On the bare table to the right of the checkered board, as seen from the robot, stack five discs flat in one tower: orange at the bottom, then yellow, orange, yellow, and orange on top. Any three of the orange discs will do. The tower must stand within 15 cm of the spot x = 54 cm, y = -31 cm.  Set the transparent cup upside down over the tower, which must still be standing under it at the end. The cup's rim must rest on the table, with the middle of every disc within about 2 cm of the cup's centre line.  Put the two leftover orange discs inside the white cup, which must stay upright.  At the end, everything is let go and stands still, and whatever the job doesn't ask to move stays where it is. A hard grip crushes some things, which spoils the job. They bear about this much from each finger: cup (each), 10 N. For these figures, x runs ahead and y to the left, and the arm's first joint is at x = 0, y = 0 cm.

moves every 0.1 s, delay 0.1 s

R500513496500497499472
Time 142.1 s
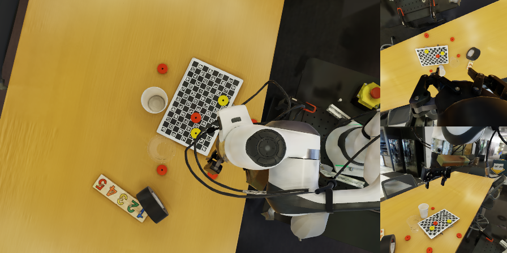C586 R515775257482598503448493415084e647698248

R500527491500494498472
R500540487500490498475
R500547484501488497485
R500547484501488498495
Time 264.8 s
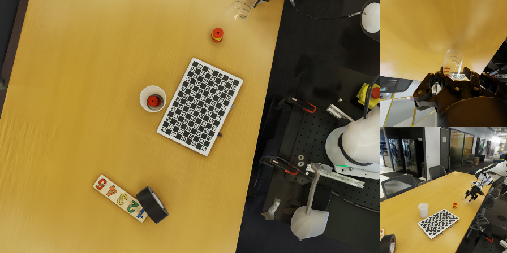C586 R545859385456569442580500439062e625750335

R503516506502498497500
R502517506502498497500
R502517506503498497500
R502516505503498497500
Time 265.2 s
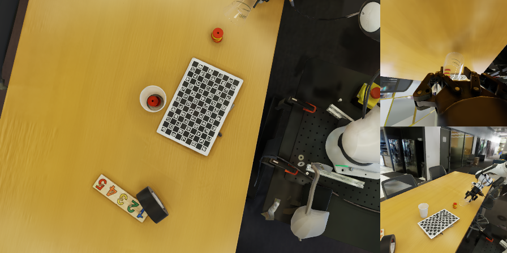C586 R545861386455568442579501439062e626752336

R502514505503498496500
R502514504503498496500
R502514504503498496500
R502514504503498496500
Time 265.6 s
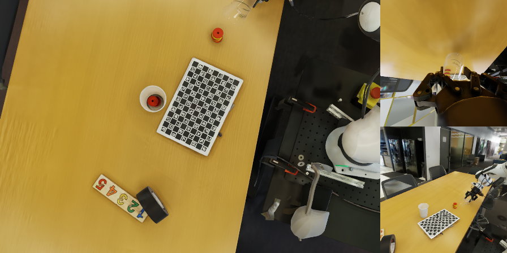C586 R545861386455568442579501439062e625752336

R503514504503498496500
R503514503503498496500
R503514503502499497500
R503513503502499497500
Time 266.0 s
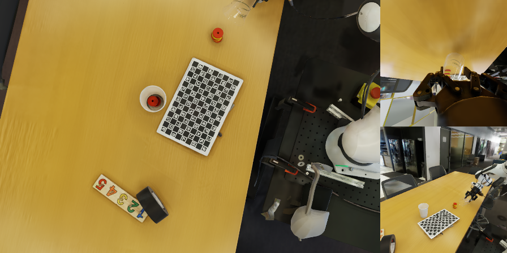C586 R544861386456569442580501440062e625752336

R503513503502499497500
R503502503502499497500
R503491503503499496500
R503482503509499491500
R503474502516500486500
R503468500521500481500
R504464494524501478500
R506464488525501477500
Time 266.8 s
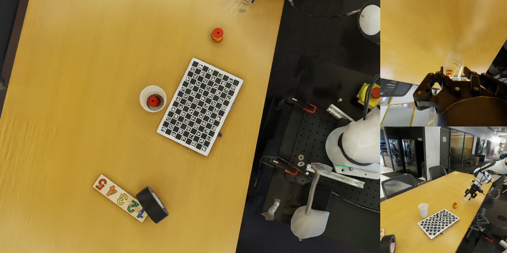C586 R542856389461578451580502440062e622745333

R509466486525502477500
R511469483525503477500
R511471483526504478500
R508473481526504479500
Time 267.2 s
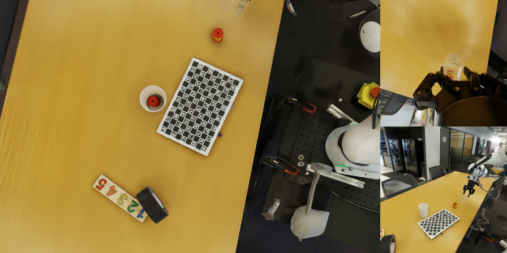C586 R540847388478593470581500441062e616728322

R505474479526504479500
R501477477526504480500
R498479476526504481500
R495483476526503482500
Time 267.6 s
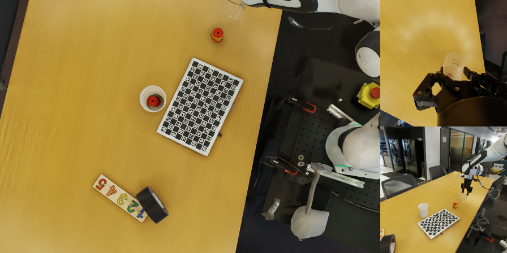C586 R538841383497600493580498440062e609717310

R494485476526503483500
R492488476526503484500
R491490477526503485500
R490491477526503485500
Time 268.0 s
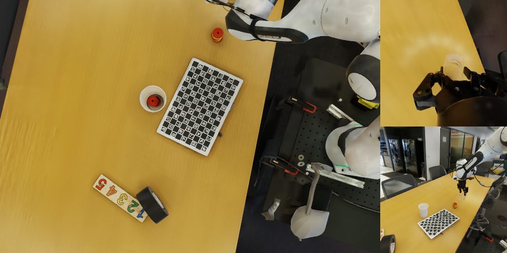C586 R533839376516597516579497439062e602713301

R491490477525503485500
R490489477525503484500
R489490478525503485500
R486492479525503485500
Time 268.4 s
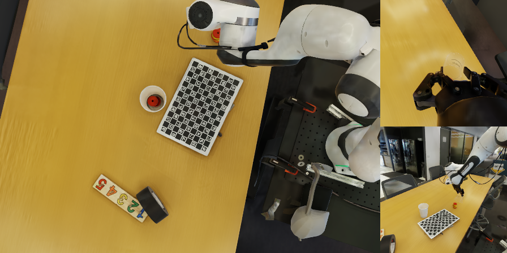C586 R529837369532587538578498438062e594713294

R483494482525503485500
R481496485522503487500
R481498488518502490500
R483500492515502493500
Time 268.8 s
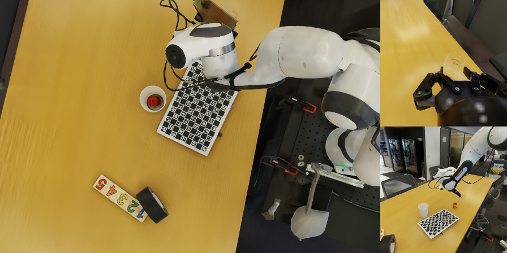C586 R525835361546570555577499437062e585716290

R487499497511501495500
R490500499508501498500
R491500499506501500500
R492500498505501501500
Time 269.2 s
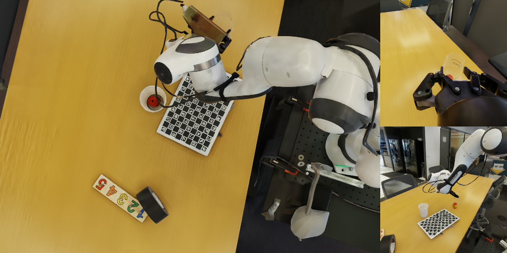C586 R522836358550563560577499436062e579721288

R492500496504501501500
R492500495504501501500
R492500495503500501500
R494500496503500501500
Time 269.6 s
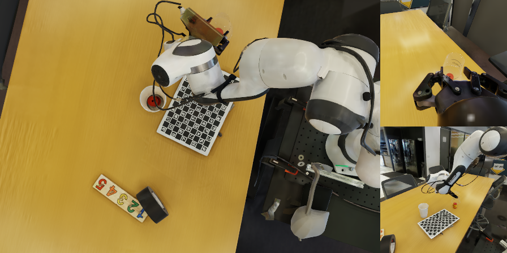C586 R520837357550562560577500436062e578722288

R496499498503501501500
R498498499503501501500
R498498500503501501500
R498498499503501501500
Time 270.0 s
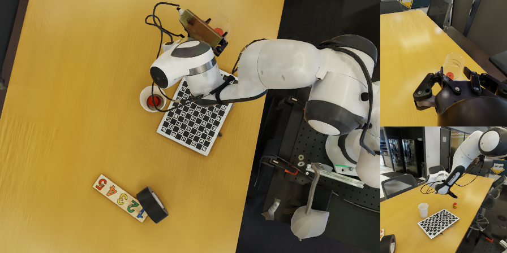C586 R519837356550562561577500436062e577722288

R498499499503501501500
R498499499
hold
hold
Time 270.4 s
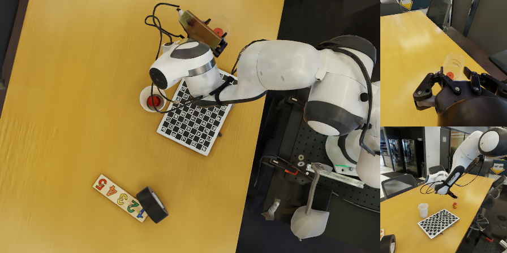C586 R519837356551561561576502435062e577722288

hold
hold
hold
hold
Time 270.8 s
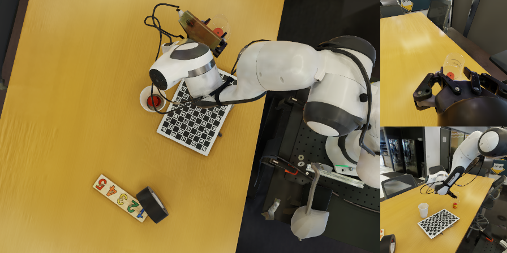C586 R519837356551560562576502435062e576723287

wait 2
R500508500
R500516500
R500526500
R499531501
R497530501
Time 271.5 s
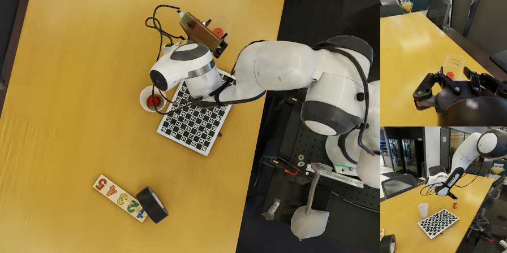C586 R520840356551559562576502435062e575724288

R496527501
R495522501
R495518501
R495515501499499503500
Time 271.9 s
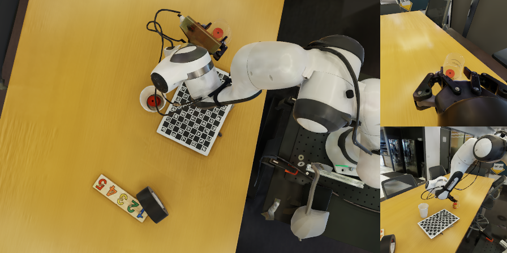C586 R520848356552559562576501435062e572728290

R495512501499499503500
R495511501
R496511501
R496513501
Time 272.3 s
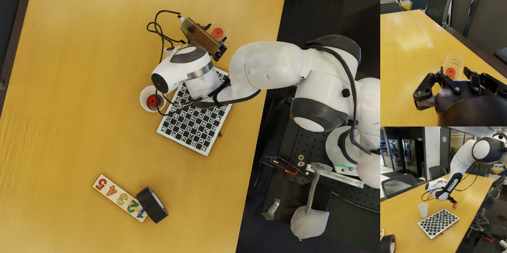C586 R520850356552559562576502435062e571730290

R496511500
R496509500
R496506500
R496504500
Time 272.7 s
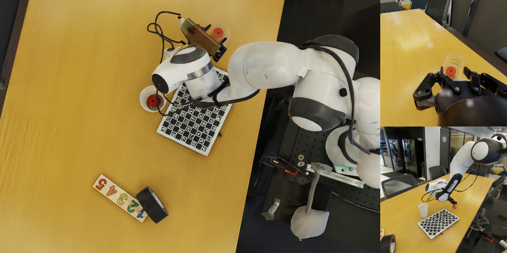C586 R520852356551559562576502435062e571731290

R497503501
R498501500
hold
hold
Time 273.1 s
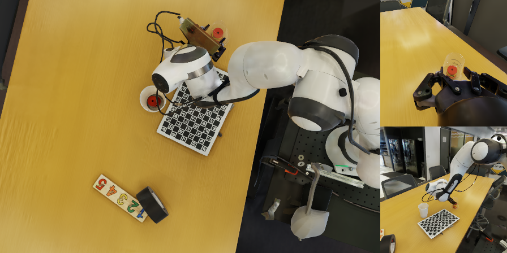C586 R519853356550561562576503435062e571731290

hold
R501500500500500500518
R501500500500500500518
R501500500500500500515
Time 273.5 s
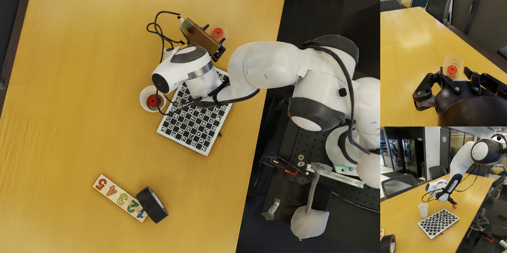C586 R519853356550561562576503435069e571731290

R501500500500500500506
hold
hold
hold
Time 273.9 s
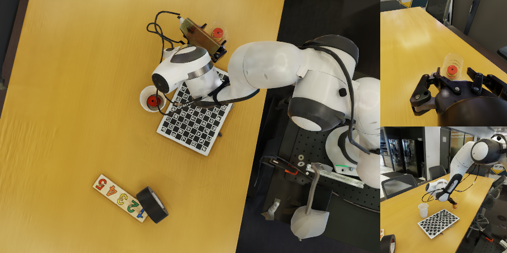C586 R519853356550561562576503435080e571731290

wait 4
R496492493
R491484487
R483469478
R478455470
R479441467
R481432467498502498500
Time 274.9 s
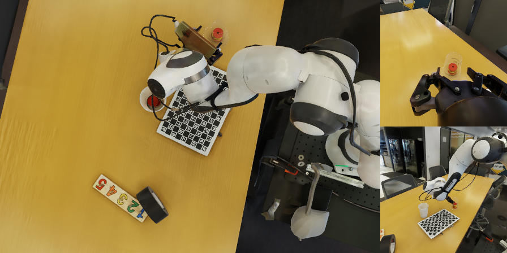C586 R513847352548560564577505437080e571729287

R486433472497502497500
R491437477497502497500
R495448482497502497500
R498457485496501497500
